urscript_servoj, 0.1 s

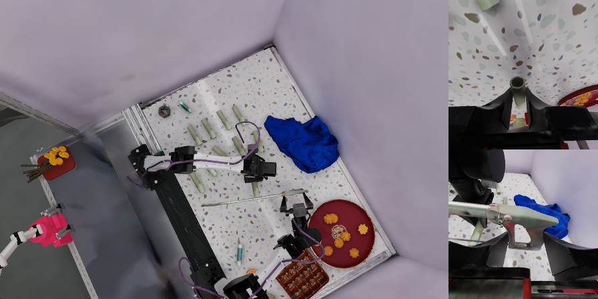R joints 2 106 67 24 -62 -27, 467 -145 193, 41 90 -12, 90 -38 22, 72. L joints -37 133 121 -70 -2 -101, 378 -12 73, 12 -5 -99, 90 -42 12, 25. Camera 219 -13 1434, 9 13 -99, 84 -54 0
servoj([0.0353, 1.8467, 1.1640, 0.4122, -1.0907, -0.4715]) # right
rq_move(50) # right
servoj([-0.6378, 2.3289, 2.1049, -1.2228, -0.0368, -1.7673]) # left
rq_move(182) # left

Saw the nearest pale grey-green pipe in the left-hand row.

servoj([0.0338, 1.8743, 1.1251, 0.5161, -1.0933, -0.4625]) # right
rq_move(168) # right
servoj([-0.6566, 2.4823, 2.2715, -1.2972, -0.0196, -1.8062]) # left
rq_move(255) # left
